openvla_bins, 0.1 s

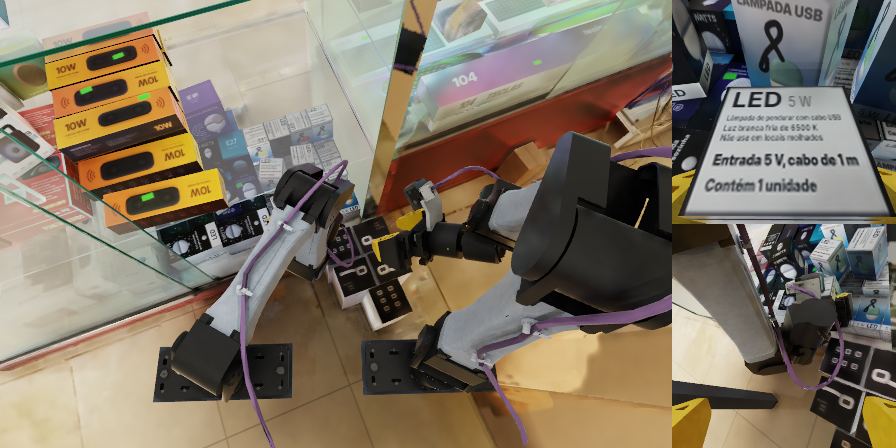R 99 17 678, -79 -9 61, 58 -41 70, 85. L -121 -37 970, -48 -58 66, 85 -48 20, 81. Camera 1116, 1 -35 -94

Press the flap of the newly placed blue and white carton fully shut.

128 128 128 128 128 128 235 128 128 120 124 128 128 225
